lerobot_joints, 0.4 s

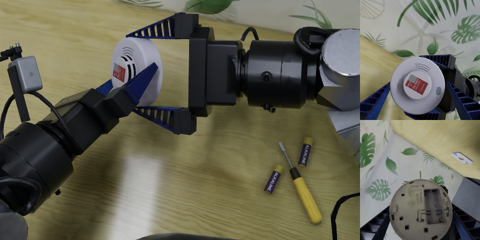R joints -48 -16 24 -53 -111 65 -34, 431 107 194, 6 97 -25, -86 -8 -50, 97. L joints 9 20 -9 -124 46 32 63, 423 111 201, 84 -48 -25, -10 -60 80, 103. Camera 123 10 885, 33 4 -94, 11 -99 0
{"right_j1.pos": -48.5, "right_j2.pos": -16.1, "right_j3.pos": 23.7, "right_j4.pos": -52.6, "right_j5.pos": -110.5, "right_j6.pos": 65.0, "right_j7.pos": -34.4, "right_grip.pos": 93, "left_j1.pos": 8.5, "left_j2.pos": 20.5, "left_j3.pos": -8.5, "left_j4.pos": -124.0, "left_j5.pos": 45.6, "left_j6.pos": 31.7, "left_j7.pos": 62.8, "left_grip.pos": 100}

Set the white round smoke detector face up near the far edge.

{"right_j1.pos": -48.5, "right_j2.pos": -16.1, "right_j3.pos": 23.7, "right_j4.pos": -52.6, "right_j5.pos": -110.5, "right_j6.pos": 65.0, "right_j7.pos": -34.4, "right_grip.pos": 54, "left_j1.pos": 6.8, "left_j2.pos": 20.7, "left_j3.pos": -9.4, "left_j4.pos": -122.4, "left_j5.pos": 44.4, "left_j6.pos": 31.2, "left_j7.pos": 61.8, "left_grip.pos": 96}
